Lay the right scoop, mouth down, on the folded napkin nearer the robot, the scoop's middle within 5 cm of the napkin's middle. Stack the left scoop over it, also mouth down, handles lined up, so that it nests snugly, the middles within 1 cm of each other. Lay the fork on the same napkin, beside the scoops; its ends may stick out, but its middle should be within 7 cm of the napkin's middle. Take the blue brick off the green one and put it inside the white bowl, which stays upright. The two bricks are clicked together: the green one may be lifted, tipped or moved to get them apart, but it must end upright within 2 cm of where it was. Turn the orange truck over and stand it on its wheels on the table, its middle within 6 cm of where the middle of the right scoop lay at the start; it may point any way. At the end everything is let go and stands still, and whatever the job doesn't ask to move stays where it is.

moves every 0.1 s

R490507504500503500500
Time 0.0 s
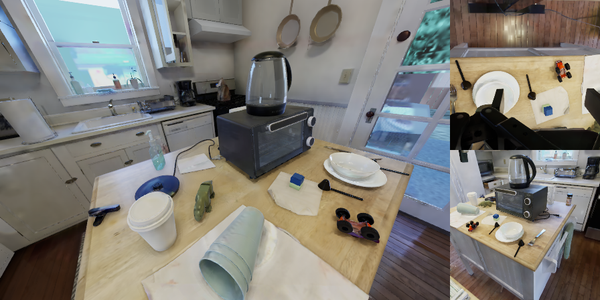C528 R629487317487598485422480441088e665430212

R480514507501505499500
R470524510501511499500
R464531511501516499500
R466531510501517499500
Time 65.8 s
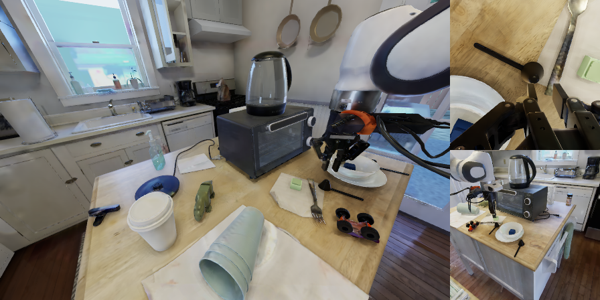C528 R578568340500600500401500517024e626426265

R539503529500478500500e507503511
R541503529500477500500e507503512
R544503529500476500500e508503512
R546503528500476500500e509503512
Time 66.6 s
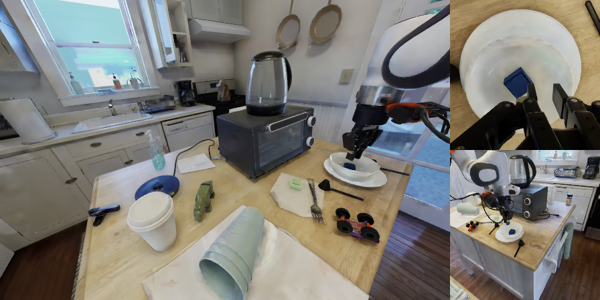C528 R605569353499600500404499471024e632426269

R549503520500476500500e510503510
R549503518500476499500e510503509
R547503516500477499500e510503509
R545503514500478499500e510503508
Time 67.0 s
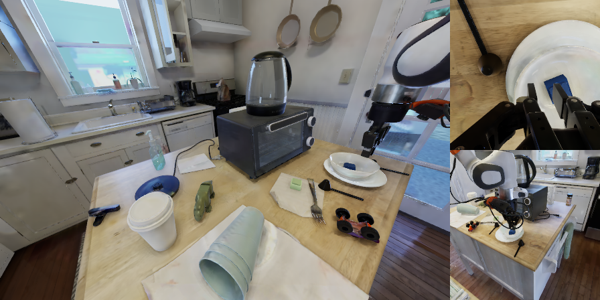C528 R622569358499600500415499447024e636426271

R544503512500479499500e510503508
R542503511500481499500e509503507
R539503510500482499500e508503507
R534502508500484499500e507502506
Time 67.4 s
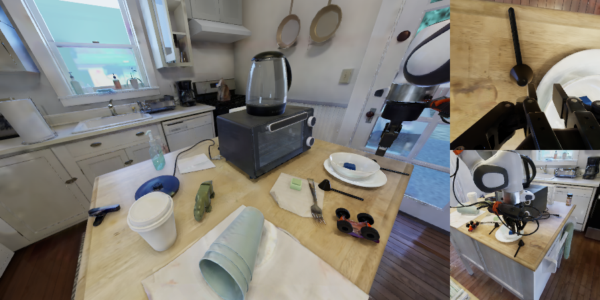C528 R634569359499600500427499432024e639427272

R529502507501486499500e506502506
R524502507501488499500e505502505
R519502507501491499500e504502505
R513502507501494499500e503502505
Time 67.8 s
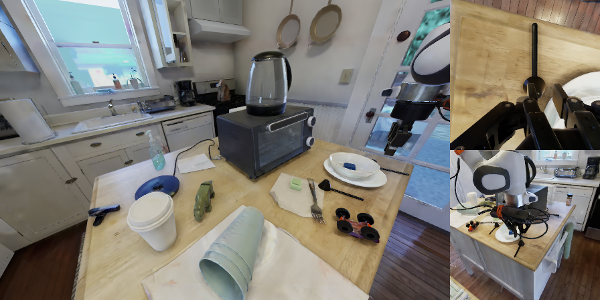C528 R641570359499600499434499425024e640427272

R508502507501496499500e501502505
R505502507
R503502507
R503502507
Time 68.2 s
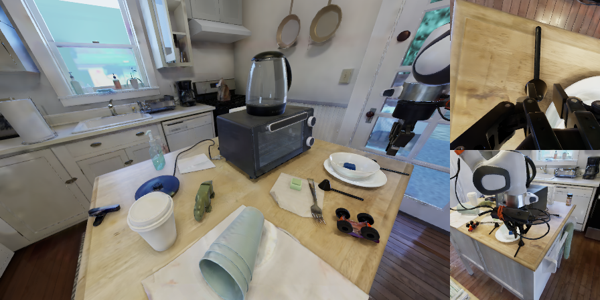C528 R642570359499600499436499423024e641427272

R503501507
R502502506
R502501505
R500501503
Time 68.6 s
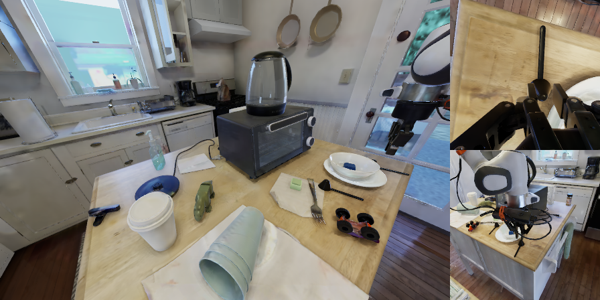C528 R643570361500600500437499423024e641427273

hold
hold
hold
hold
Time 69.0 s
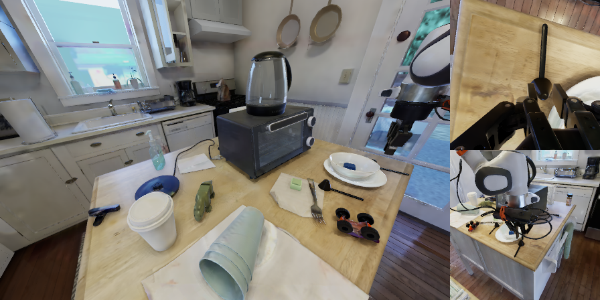C528 R643570361500600500437500422024e641427273

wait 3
R500504494
R500509489
R500520489
R500527490
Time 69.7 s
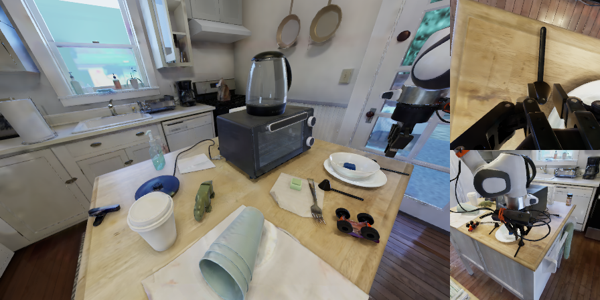C528 R643573360500600501438501422024e641428274

R500529493
R500528496
R500524497
R500519498
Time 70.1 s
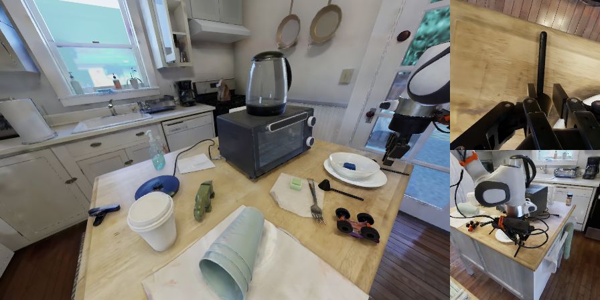C528 R643580358500600500438500422024e641430279

R500514499
R500511499
R500510500
R500510500
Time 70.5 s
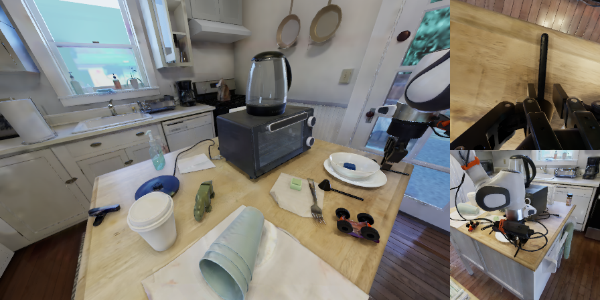C528 R643584358500600500438500422024e641432282

R500509500
R500507500
R500506501
R500504501
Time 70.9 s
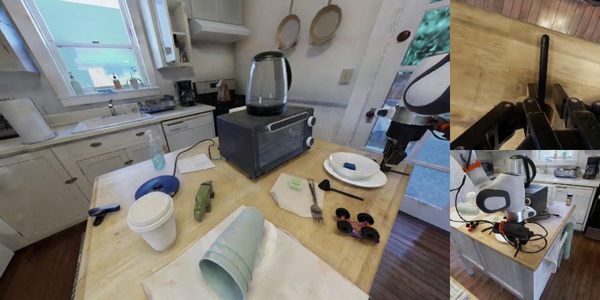C528 R643586358500600500438500422024e641432283

R500503501
R500502501
hold
hold
hold
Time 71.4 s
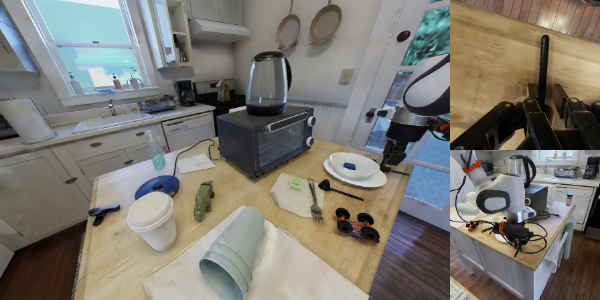C528 R643586358500600500437500422024e641433283

R500501501500501500476
R500500501500501500476
R500500500499501500479
R500501500499500500489
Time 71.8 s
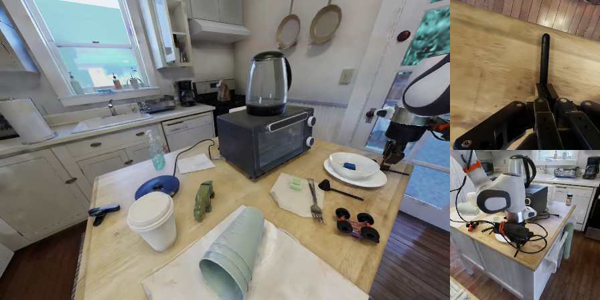C528 R643586358500600500437501423006e641433284

R500500499499500500493
R500500499499500500493
R500500499499500500493
hold
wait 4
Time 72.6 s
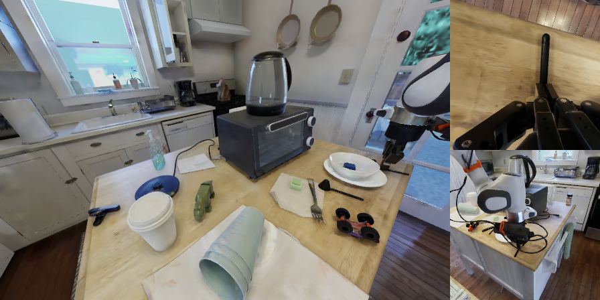C528 R643586358500600500437500423006e641433284

hold
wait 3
R502494498
R503488498
R506470498
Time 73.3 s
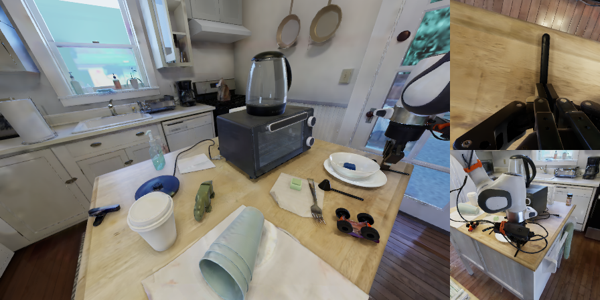C528 R643586358500600499436499423006e641432283

R509451497
R499436495502502501493
R489427490502503501493
R474438484502505501493
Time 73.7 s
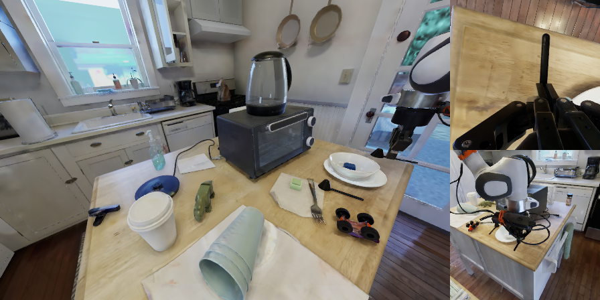C528 R643572359501600498435499424006e641428274

R462453477502507501493
R454467473502508501493
R465480477502506501493
R466486478502506501493
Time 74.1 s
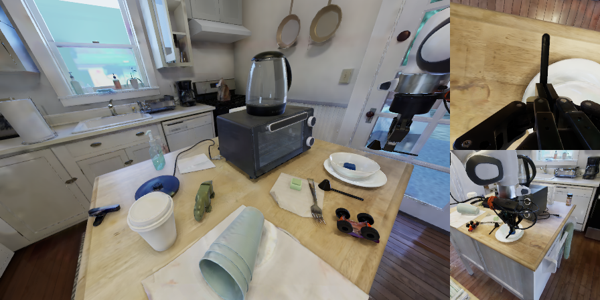C528 R633563354501600498430499428006e639424264

R465488478502507501493
R459489477502508501493
R468489481502506501493
R466490481502507501493
